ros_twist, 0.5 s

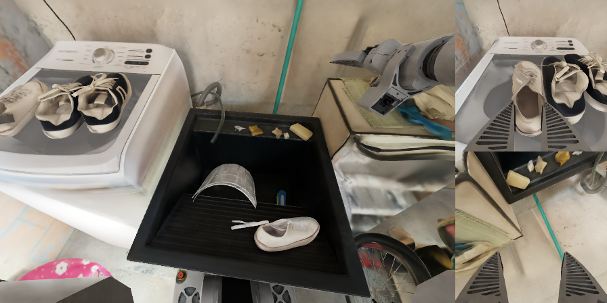R 529 -328 297, 86 -10 -49, 31 88 37, 119. L 433 630 232, 83 -9 -55, -10 -99 0, 50. Base. Head 0 51. Camera 47 23 546, 64 -1 -77, -2 -100 -1

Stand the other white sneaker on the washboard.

right_twist: {linear: {x: 0.000, y: 0.000, z: 0.000}, angular: {x: 0.00, y: 0.00, z: 0.00}}
right_gripper: {position: 0.119}
left_twist: {linear: {x: -0.083, y: 0.008, z: 0.153}, angular: {x: -0.01, y: 0.00, z: 0.00}}
left_gripper: {position: 0.009}
cmd_vel: {linear: {x: 0.000, y: 0.000}, angular: {z: 0.000}}
head: {pan: 0.00, tilt: 0.00}
